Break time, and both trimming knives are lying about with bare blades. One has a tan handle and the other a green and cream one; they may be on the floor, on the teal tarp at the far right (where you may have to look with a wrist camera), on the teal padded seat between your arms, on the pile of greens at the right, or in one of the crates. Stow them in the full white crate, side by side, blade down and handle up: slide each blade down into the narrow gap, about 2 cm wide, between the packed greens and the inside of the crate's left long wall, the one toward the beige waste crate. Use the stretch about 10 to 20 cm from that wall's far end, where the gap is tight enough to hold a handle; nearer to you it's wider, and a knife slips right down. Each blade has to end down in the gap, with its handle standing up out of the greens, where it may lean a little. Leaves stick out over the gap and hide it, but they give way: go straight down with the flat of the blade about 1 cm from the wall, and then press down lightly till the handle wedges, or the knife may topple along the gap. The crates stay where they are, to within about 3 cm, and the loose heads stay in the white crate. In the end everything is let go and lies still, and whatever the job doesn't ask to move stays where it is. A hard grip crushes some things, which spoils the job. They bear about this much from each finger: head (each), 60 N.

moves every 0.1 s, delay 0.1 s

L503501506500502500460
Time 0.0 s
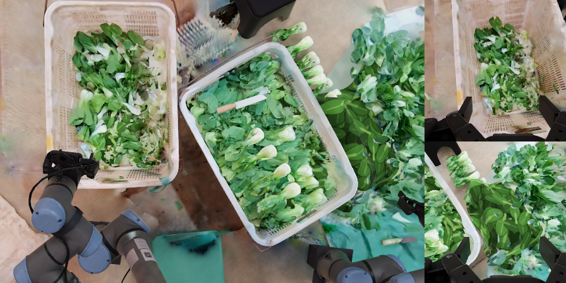C597 R706828200504588548599501489087 L435828239505588547599502487087

L506501511501504500460
L514503524502508499461
L519503532503511499477
L531508544503515499493
L539509548504518499500
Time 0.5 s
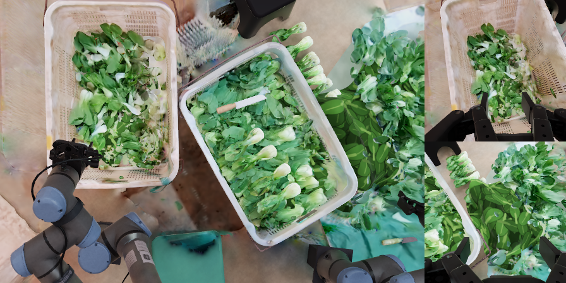C597 R706828200504588548599501489087 L440829248511587549597501476047

L549513550504519498500
L553514547504519498500
L558517542504518498500
L560518538504518498500
L563520532504518497500
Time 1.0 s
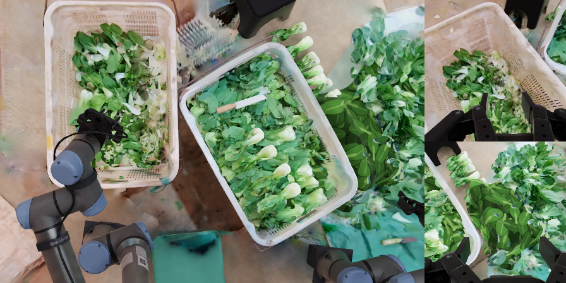C597 R706828200504588548599501489087 L463836269527583548586501450047

L565521529503517497500
L567522523503516497500
L568523519503516498500
L568524512503516498500
L568525509503516497500
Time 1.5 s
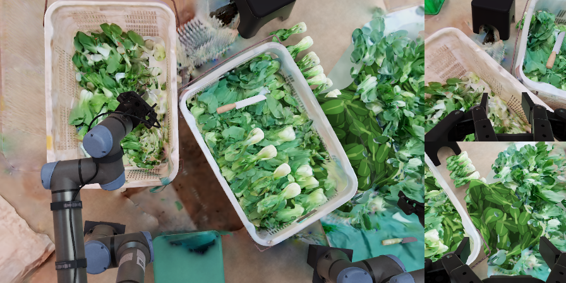C597 R706828200504588548599501489087 L492846281543579543570501429047

L569525504502515497500
L569526501502514497500
L569526496502514498500
L568527493502514497500
L566527488502514497500
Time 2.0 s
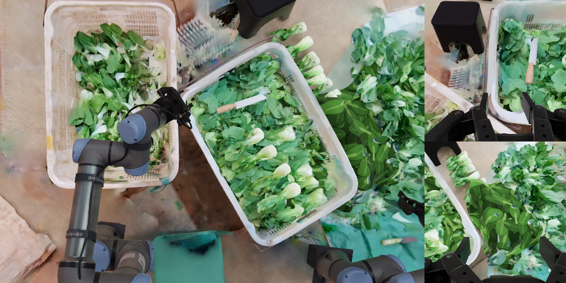C597 R706828200504588548599501489087 L523858282555576534552501415047

L565528486502513497500
L556532485502511498500
L549536487501510498500
L536540491500507499500
L528543494500505499500
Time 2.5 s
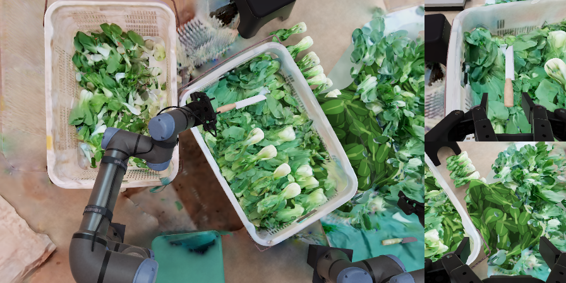C597 R706828200504588548599501489087 L549872277563573526536501407047

L516540497
L510536499
L505525500
L504519500
L502509500
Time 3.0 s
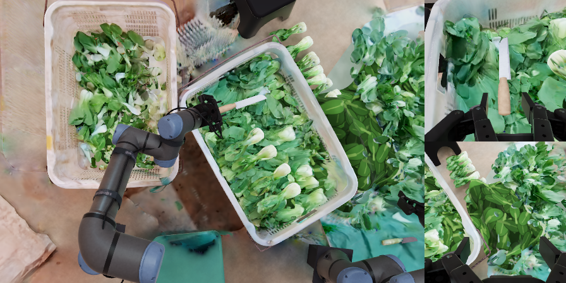C597 R706828200504588548599501489087 L555887276565572524533501406047

L501505499
hold
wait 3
L501501500
L501503500499500500500
L503506501497500499500
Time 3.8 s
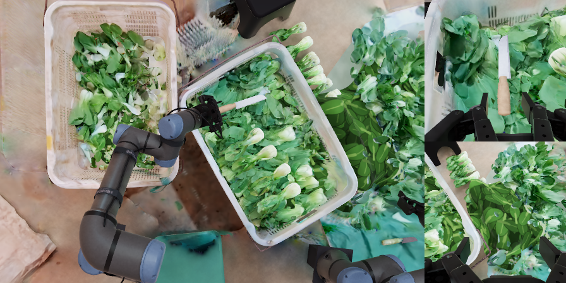C597 R706828200504588548599501489087 L556889276565573524533501406047

L504508501496500498500
L504509502496500498500
L503510502496500498500
L503509502496500499500
L504509502495500498500
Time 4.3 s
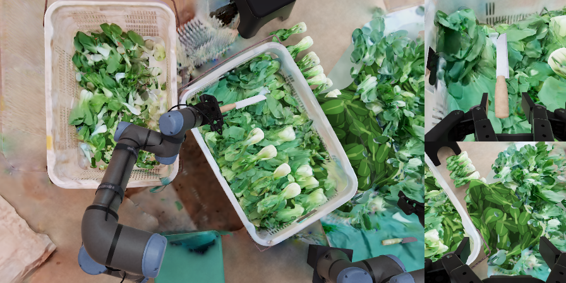C597 R706828200504588548599501489087 L558893276566572519533495406047

L504509502496501499500
L504510502496501498500
L503510502496500499500
L503510502496500498500
L503509502497500499500
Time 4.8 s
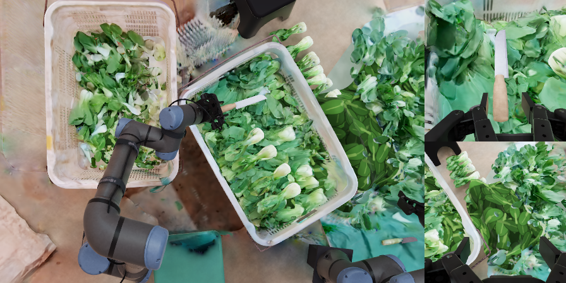C597 R706828200504588548599501489087 L559898276568572514532488406047

L503510501
L503509502
L503510501
L503510501
L503510501
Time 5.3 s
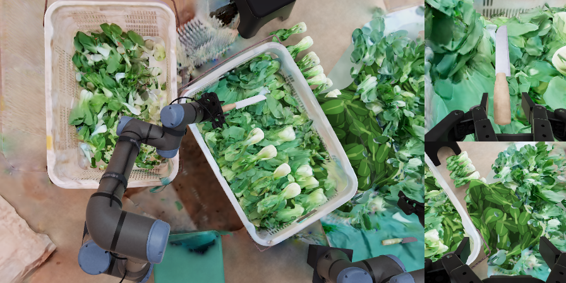C597 R706828200504588548599501489087 L561902277569571513532486406047

L502509500
L502507500
L501506500
L502506500
L501505501
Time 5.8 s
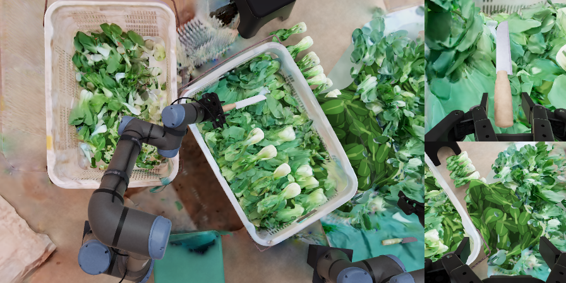C597 R706828200504588548599501489087 L562905277569571513532486406047

L501504500
hold
hold
hold
hold
L500500500500500500460
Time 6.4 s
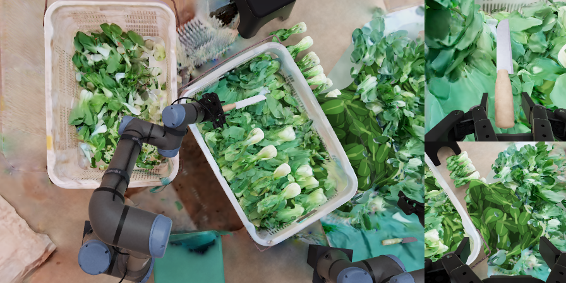C597 R706828200504588548599501489087 L562906277569571513532486406047

L500500500500500500460
L500499500500500500460
L500499500500500500469
L500499500500500500474
L500499500500500500474
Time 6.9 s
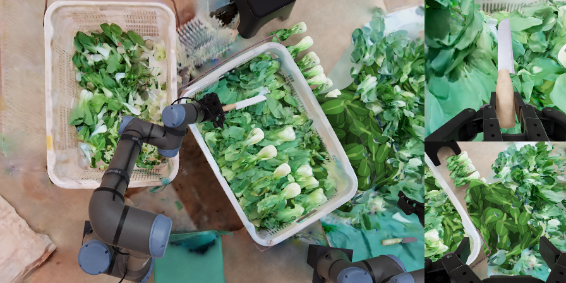C597 R706828200504588548599501489087 L562906277569571513532486406026

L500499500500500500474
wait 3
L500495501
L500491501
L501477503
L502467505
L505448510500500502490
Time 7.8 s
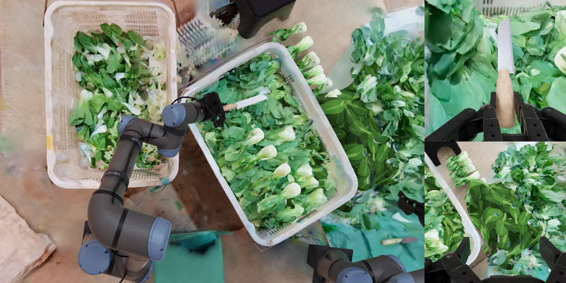C597 R706828200504588548599501489087 L562901277569572512532486406026

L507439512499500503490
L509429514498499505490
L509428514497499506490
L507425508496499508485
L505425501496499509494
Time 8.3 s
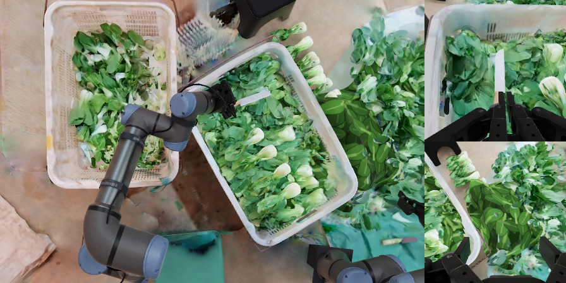C597 R706828200504588548599501489087 L565872283564576511534485407003

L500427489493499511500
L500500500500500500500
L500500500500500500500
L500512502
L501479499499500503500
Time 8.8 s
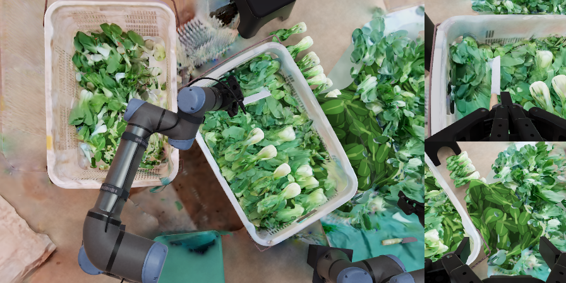C597 R706828200504588548599501489087 L566858282558581508535484408000

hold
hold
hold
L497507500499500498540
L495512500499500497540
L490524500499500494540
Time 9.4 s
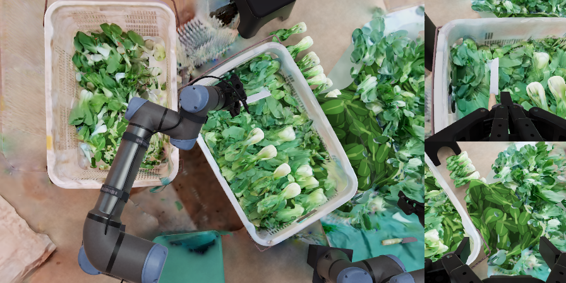C597 R706828200504588548599501489087 L566856282558581508535483408007

L488530499500500492534
L485542496499500490521
L486546494500500489509
L491549494500500492500
L496549495500500494500
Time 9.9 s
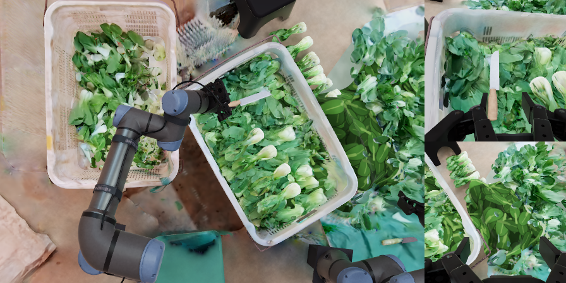C597 R706828200504588548599501489087 L561872280569572507532479408047

L501542498
L503536499
L503524501
L503519499
L501509500
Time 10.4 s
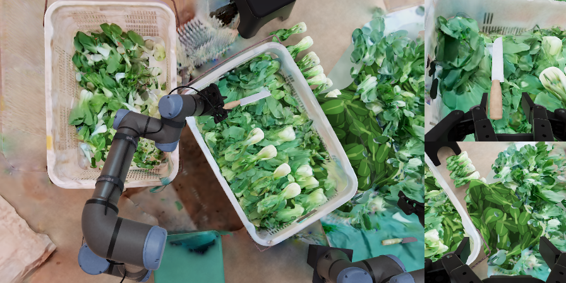C597 R706828200504588548599501489087 L561888280572569507531478408047

L501505499
hold
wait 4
L500503500500500501500
L500504500500500502500
L502507500501500504500
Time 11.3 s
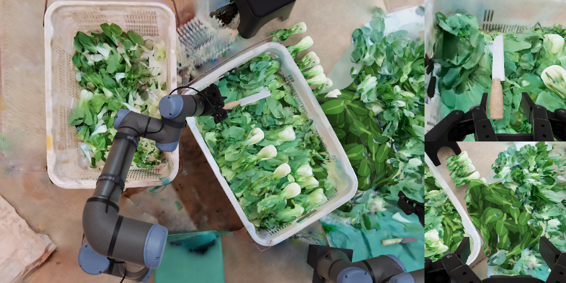C597 R706828200504588548599501489087 L561890279571570507532477408047

L503508500502501505500
L503509500503501506500
L503509500503501506500
L503509500503500506500
L503509501503500506500
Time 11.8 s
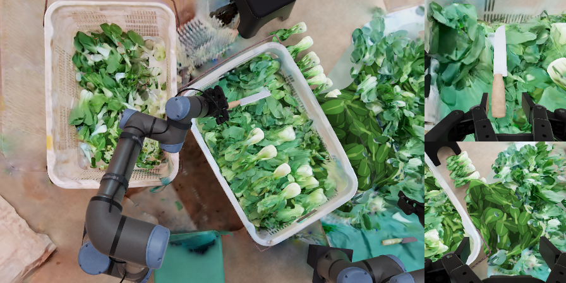C597 R706828200504588548599501489087 L562894279565576509532483407047

L503509501503500506500
L503509501503501506500
L503510500502501506500
L503509500502501505500
L503509501501500503500
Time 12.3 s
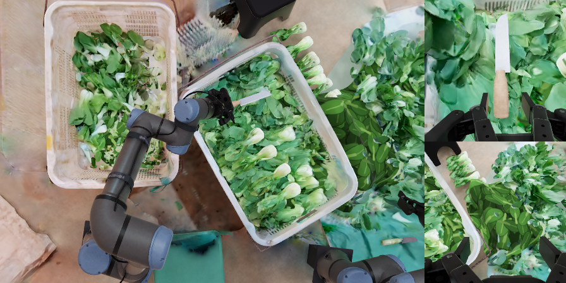C597 R706828200504588548599501489087 L564899279557581511533489406047

L503509501
L503509502
L503510501
L502510501
L502509500
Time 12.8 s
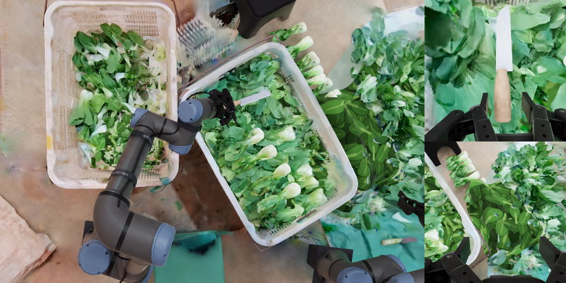C597 R706828200504588548599501489087 L565903279556582512533491406047

L501508500
L501507500
L501506500
L501505500
L501504500
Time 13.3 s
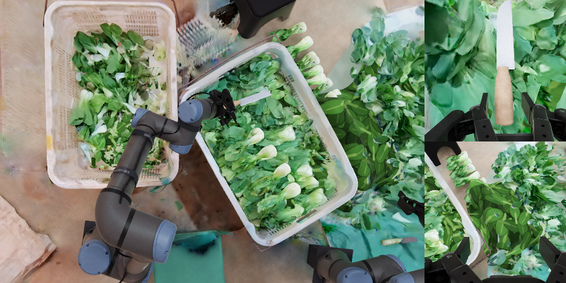C597 R706828200504588548599501489087 L565906279556582512533491406047

L500503501
hold
hold
hold
hold
L500500500501500500460
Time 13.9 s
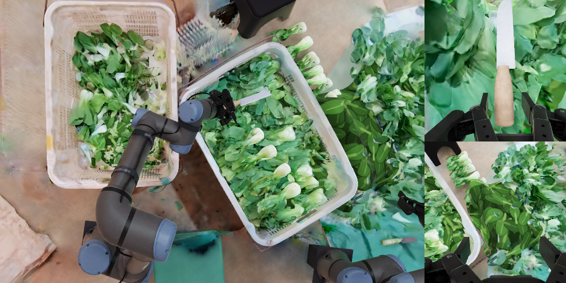C597 R706828200504588548599501489087 L566907279556582512533491406047

L500500500500500500460
L500500500500500500460
L501499500500500500469
L500499500500500500473
L500499500500500500473
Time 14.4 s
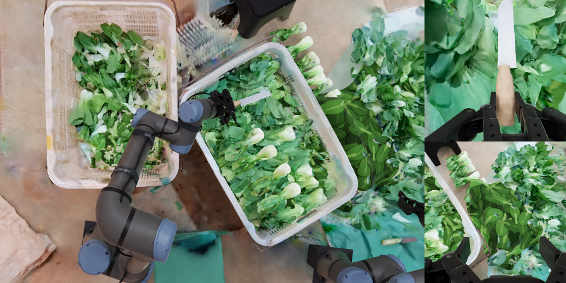C597 R706828200504588548599501489087 L566907279556582512533491406026

L500500499500500500473
hold
hold
hold
hold
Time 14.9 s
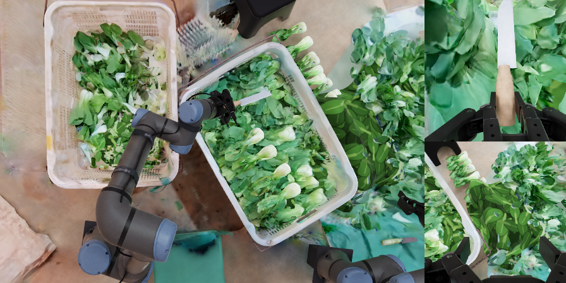C597 R706828200504588548599501489087 L566907279556582512533491406026

L500496500
L500492500
L500481499499501501490
L500473499499501502490
L498466494496502506490
L496466489493503509490
L490466482490505513490
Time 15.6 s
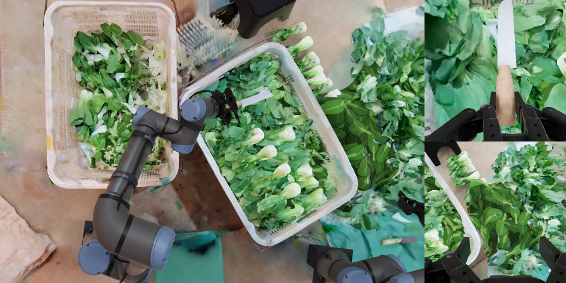C597 R706828200504588548599501489087 L565898278552585508532489406026

L485468477489506515490
L477462474489507517490
L473456473489508518490
L466449473490508518490
L463446472491507517490
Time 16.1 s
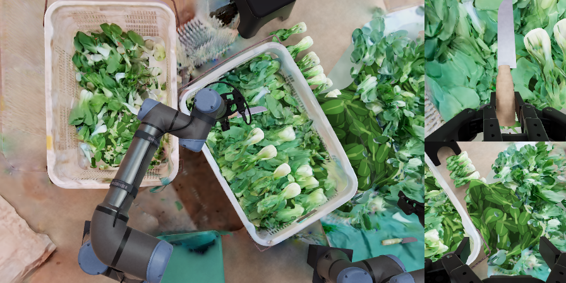C597 R706828200504588548599501489087 L556881266529595487527479406026

L459443473493507516490
L459442473494506515490
L457442474495506514490
L456443474495506513490
L455445475496506513490
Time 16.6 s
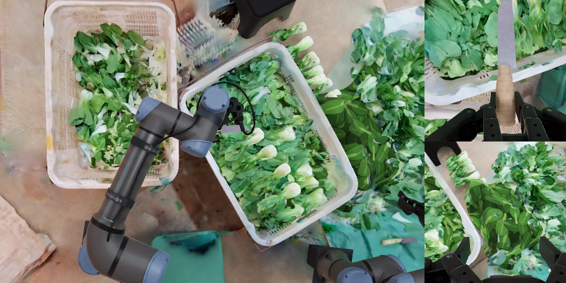C597 R706828200504588548599501489087 L537855253503597474523474406026

L453446475496506514490
L451447475497505514490
L450448475497506515490
L448450477498506516490
L446452478499506518490
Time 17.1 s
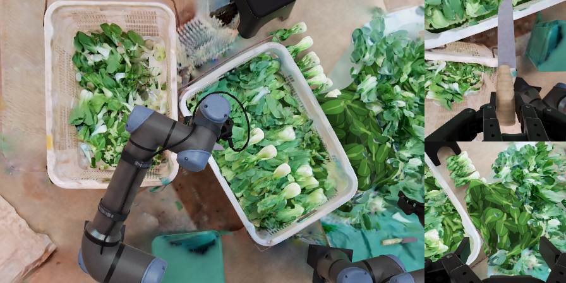C597 R706828200504588548599501489087 L516831241479593469520473406026

L447461484500507522490
L448469489501508526490
L461490504503510529490
L472506515505511529490
L494533525507512527490
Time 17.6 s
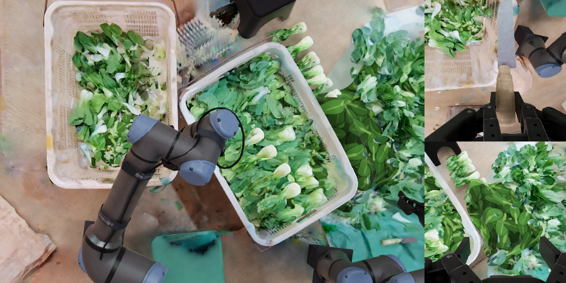C597 R706828200504588548599501489087 L494818236442577475517481403026

L506548527507512524490
L519562523507510519490
L522563518507509516490
L524557510506507512490
L524549506505506510490
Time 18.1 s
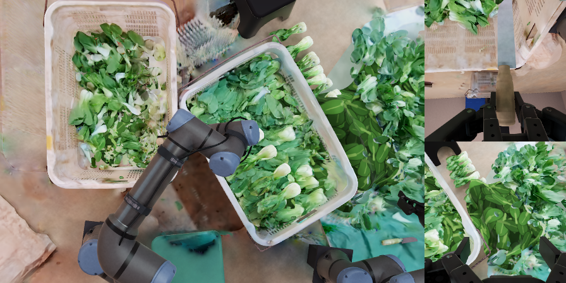C597 R706828200504588548599501489087 L498840246417555494505496400026

L523533502503504505490
L522523501
L517512500500500493490
L513508500500499488490
L507504500499499480490
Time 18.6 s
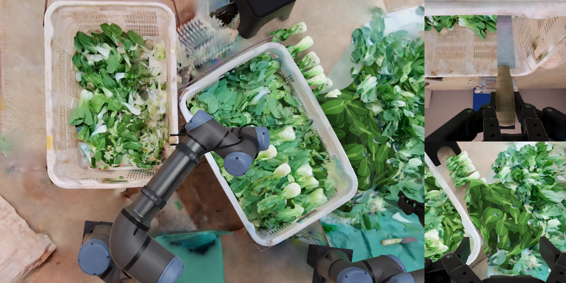C597 R706828200504588548599501489087 L507853247415553499500500400026

L503501500500500477490
L499491501500500477490
L498481501500501481490
L497465502500500488490
L498456502500499492490
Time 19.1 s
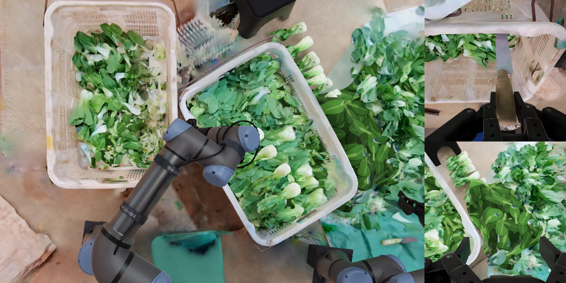C597 R706828200504588548599501489087 L508850247434576499500500400026

L504444500502496494490
L509439498502494494490
L522444494503488493490
L532454491503484492490
L543482491503481491490
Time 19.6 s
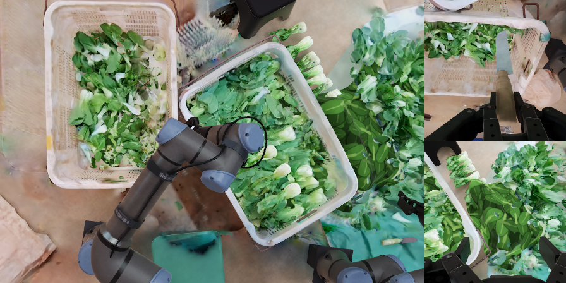C597 R706828200504588548599501489087 L512824246445583496511502401026

L547502493502481491490
L548533499500482492490
L546547503500483494490
L539561505499487497490
L533562504499489499490
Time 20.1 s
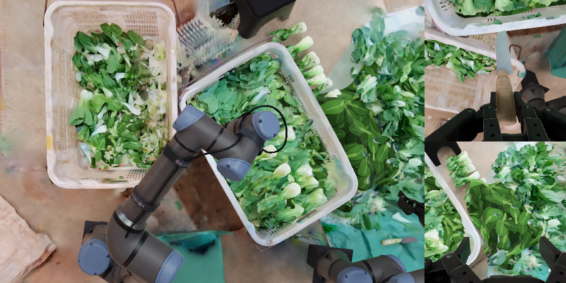C597 R706828200504588548599501489087 L533832244458590484538502408026

L523557502496493504490
L518552502495494508490
L511539501493497511490
L507530501494499512490
L503518501495500510490
